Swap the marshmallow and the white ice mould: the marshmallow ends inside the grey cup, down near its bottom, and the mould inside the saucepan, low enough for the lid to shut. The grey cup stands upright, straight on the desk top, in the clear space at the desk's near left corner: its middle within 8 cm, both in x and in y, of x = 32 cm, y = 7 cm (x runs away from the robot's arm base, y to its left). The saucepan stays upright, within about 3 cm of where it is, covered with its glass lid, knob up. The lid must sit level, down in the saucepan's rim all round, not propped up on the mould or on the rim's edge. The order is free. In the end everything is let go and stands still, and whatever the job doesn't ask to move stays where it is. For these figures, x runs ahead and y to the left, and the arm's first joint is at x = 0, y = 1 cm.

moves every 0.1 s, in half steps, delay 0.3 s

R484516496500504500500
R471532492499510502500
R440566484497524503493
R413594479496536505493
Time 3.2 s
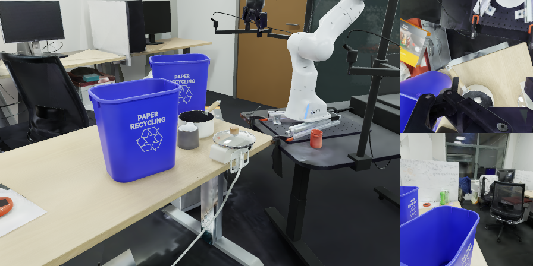C524 R559544610504598520543516411089e670488632

R393620475493552506490
R381634472491562505495
R376640470490572504491
R374638469490578504495
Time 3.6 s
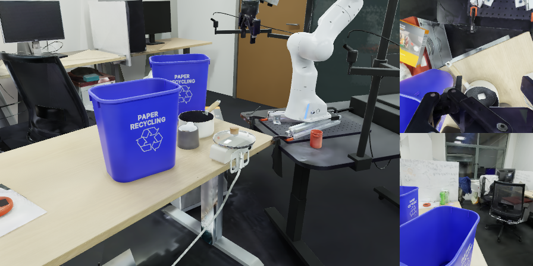C524 R550553607502598518531516406080e662483629

R373638467489584506491
R371634466491586507495
R369632465491586507491
R367630464491584507495
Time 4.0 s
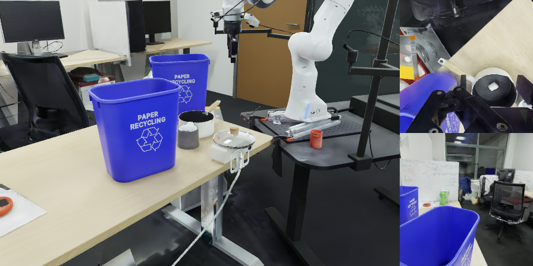C524 R533574603504599511495511401070e643476622

R369636465489580506490
R371640466489576506495
R385636470490564504492
R399632473492554503500
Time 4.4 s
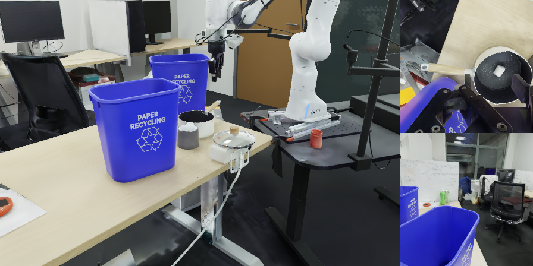C524 R516593599502600505455506411060e619474616

R422604479493540501500
R440578484495528502500
R461544490495518502500
R474516494497512503500
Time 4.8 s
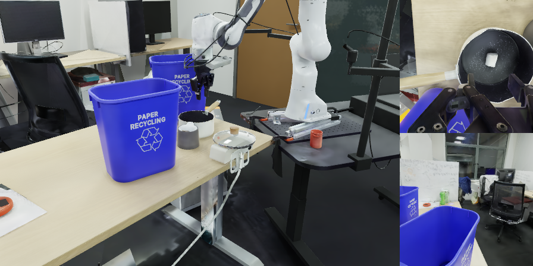C524 R502613595501600502432502426052e598478613

R484500498497508501500
R490494498497506501500
R494494500
R496496500
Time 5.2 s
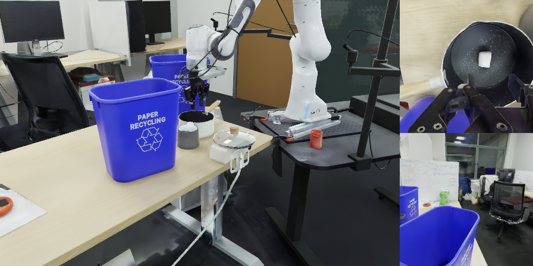C524 R498619594501600501428501430052e589481612

hold
hold
hold
hold
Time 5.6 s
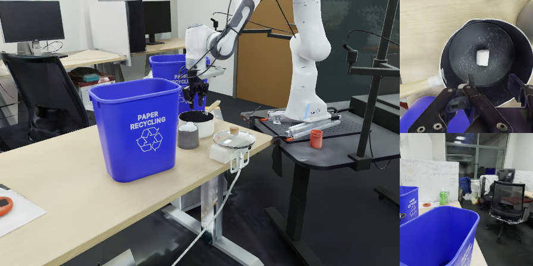C524 R497618594500600500427500431052e589481612

hold
hold
hold
hold
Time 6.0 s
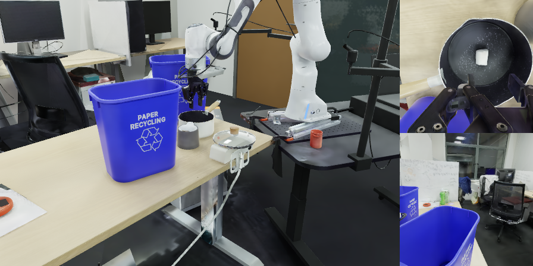C524 R497618594500600500427500432052e588482612

hold
R499520497
R495538496
R493578495
R487610495
R487624495
R486624496
R487600499
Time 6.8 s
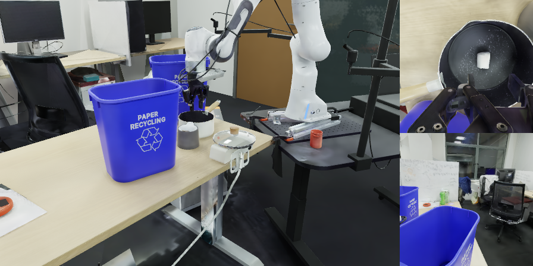C524 R498625594501600499427501432052e584484612

R487576501
R488552502504498506500
R490534504504498506500
R493522506504498506500
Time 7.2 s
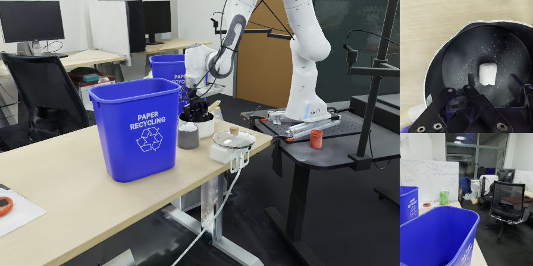C524 R498641593503600498426501433052e575490611

R493516506505496504500
R493512506505496504500
R493510506505496504500
R492508508504496506500
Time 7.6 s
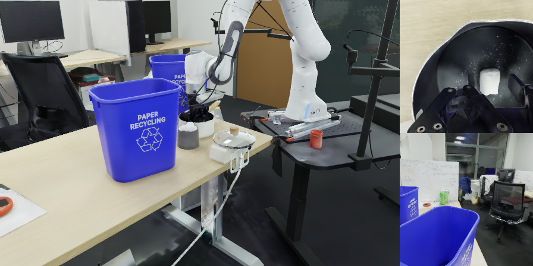C524 R498646593502600498426500433052e571493610

R492506508504496506500
R492506508504496506460
R495504507505496504460
R495504507505496504460
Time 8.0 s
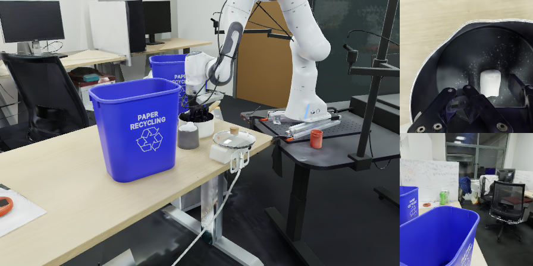C524 R498646593502600498426500433052e570494610

R497504507505498504462
R498502504503498503471
R501502503502500501481
R504500502502500501485
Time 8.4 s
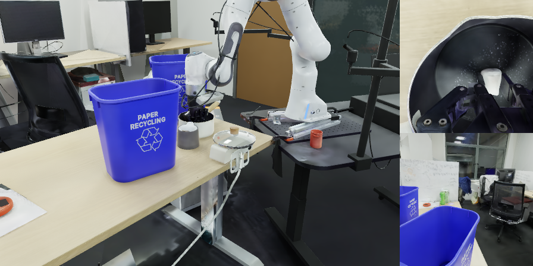C524 R497647593501600499427500432019e570494610

R504500502500500500485
R504500502500500500485
R504500502
R504500502
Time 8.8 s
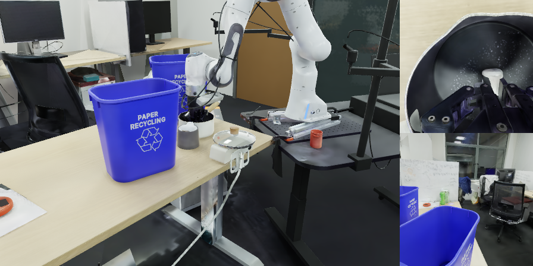C524 R497647593500600500427500432016e570494609

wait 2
R502478501
R502458501
R502416501
R504376500500498500490
R516352492500492496490
R527340481500486496490
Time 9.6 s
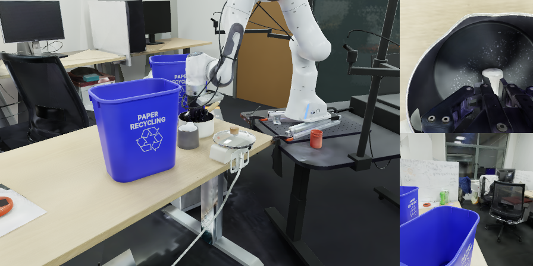C524 R496645593499600500427499432016e573492609

R551366450500478496490
R570396421498474495490
R591440390498470495490
R601470371499468493490
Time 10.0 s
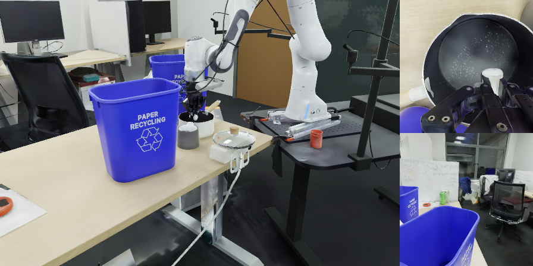C524 R495626592498600501429499429016e583485610

R596506379500470494490
R583532394500472494490
R557572431500476496490
R530606458498480499490
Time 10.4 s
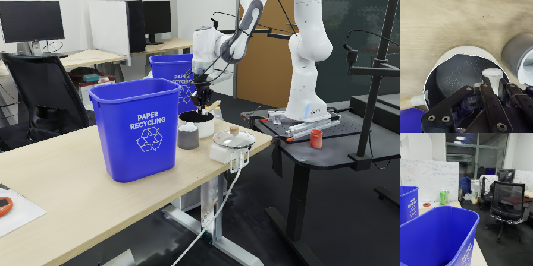C524 R507620574498600500441499419016e591481608

R510622482498486499490
R501628492498490499490
R495604496
R492578494
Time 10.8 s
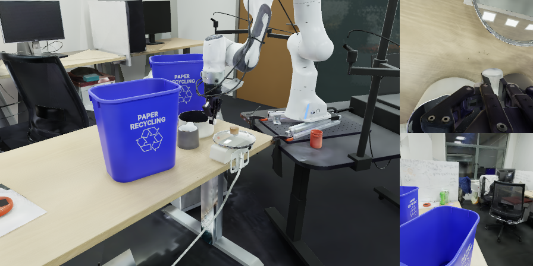C524 R515631566499600500450500413016e588483604

R488548493
R486530492
R484514491
R484506491
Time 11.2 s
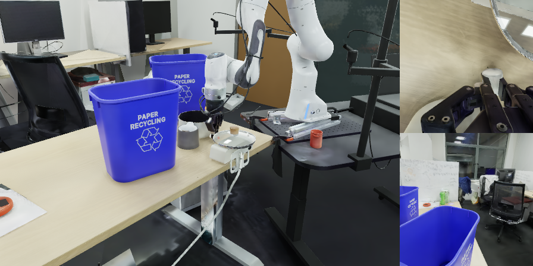C524 R517645567501600500452500412016e579489601

R484502491
R484500491
R486500492
R490502494
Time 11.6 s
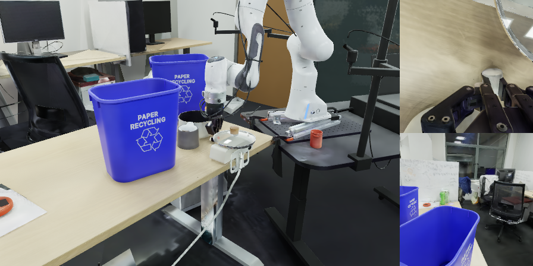C524 R517647566500600499452500412016e577491600

R493502497
hold
hold
hold
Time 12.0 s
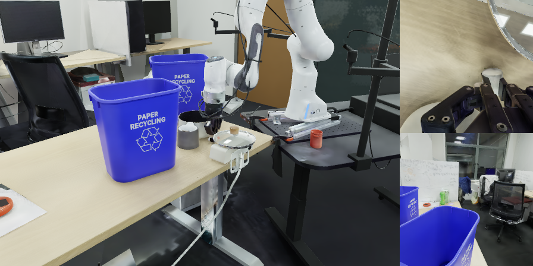C524 R515647565499600499452499412016e577491600

hold
R504498502
R504498502
R504498502
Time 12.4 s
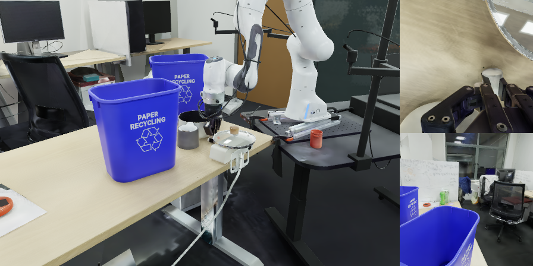C524 R515647565500600499452499412016e576492600

R504498502
R504498502
R504498502
R504498502
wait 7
R500496500500500500527
R500496500500500500527
R500498500500500500526
R500498500500500500517
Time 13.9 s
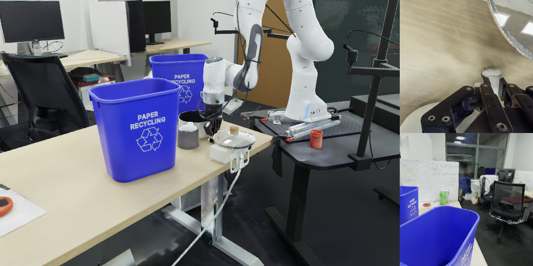C524 R515647566500600500452500412016e576492600

R503500499500500500508
hold
hold
hold
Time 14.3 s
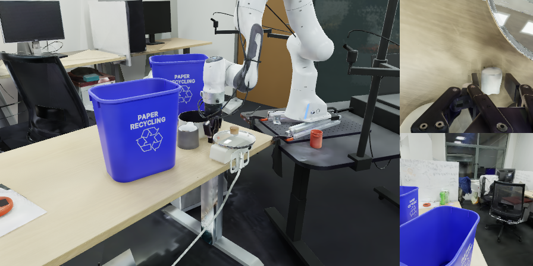C524 R515647566500600500452500412043e577491600

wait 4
R500480500
R500460500
R500420500500488500500
R500388500500476500500
R498374499498448499490
R495374502498428499490
R484392502496412498486
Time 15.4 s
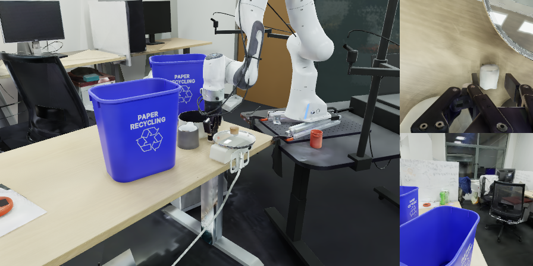C524 R515640565500600501455501411043e581488601

R474410500496406498493
R456436492497404497488
R437452485497402497493
R419476477495402496487
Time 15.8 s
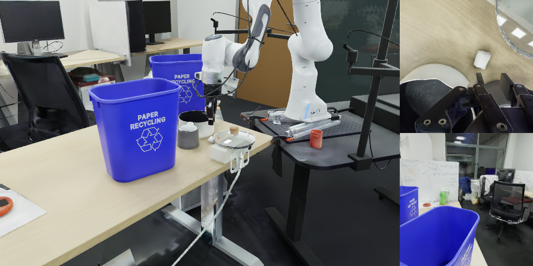C524 R513623565499600502492502400025e591481605

R405492474495400496492
R393518471495406496485
R385536470495410496491
R401550472495434496493
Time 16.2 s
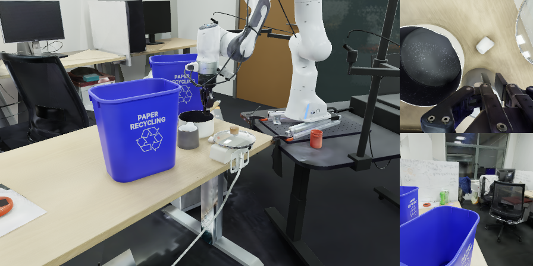C524 R505615564499600502539503408010e591481607

R419556475495458496500
R444546479495476496500
R462532482495486496500
R473518487494490498500
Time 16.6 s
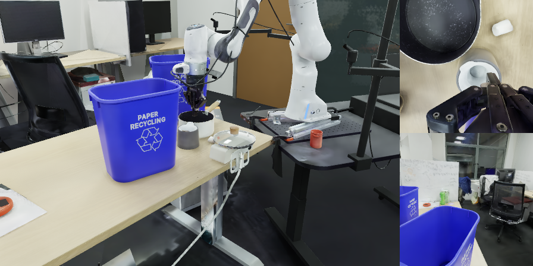C524 R493618562499600502568502427000e582486607

R479510489496492498500
R482506490496494498500
R482506490496494498500
R485508494496496498500
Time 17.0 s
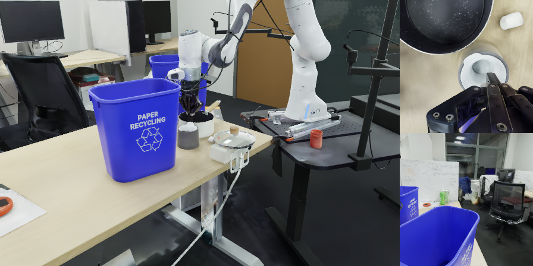C524 R491621561500600502571501429000e577489606

R488510497
R494508498
R499504497
hold
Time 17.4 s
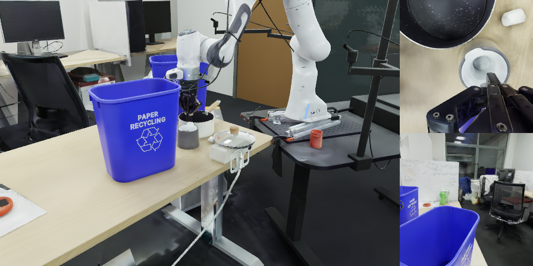C524 R489622560500600501572500431000e576490606

R503496497
R503496499
R502496501
R501496503
